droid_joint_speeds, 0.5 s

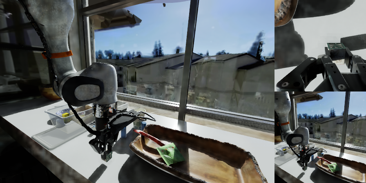R joints -11 12 -4 -155 3 168 -107, 385 -107 42, 0 0 -100, -100 2 0, 30. Camera 89 -414 389, 84 49 -22, 51 -86 2

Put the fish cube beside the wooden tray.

[-0.01, 0.07, 0.02, 0.01, 0.01, 0.05, -0.01, 1.00]
